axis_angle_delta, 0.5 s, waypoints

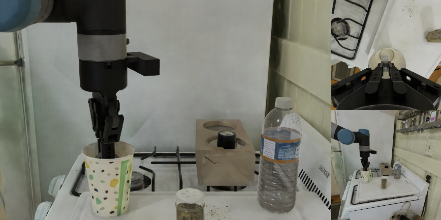R 397 78 177, -1 0 -100, 18 -98 0, 11. Camera 347 -569 429, 22 94 -27, 97 -23 0

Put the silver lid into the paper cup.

position: 0.1 -0.1 -1.9; rotation: 0.09 0.98 -0.19 0.1; gripper: 2.6
